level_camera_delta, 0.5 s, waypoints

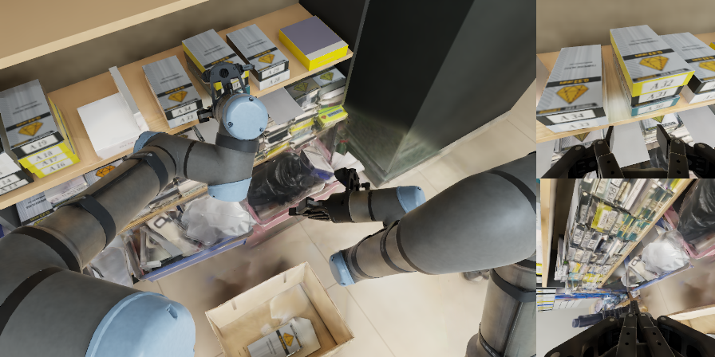R 69 871 450, -83 53 20, 55 83 9, 0. L -109 679 640, -24 67 70, 95 0 32, 60. Camera 1538, 0 84 54, 100 0 0

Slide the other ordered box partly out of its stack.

R600368597505530523499 L526500516507506503501
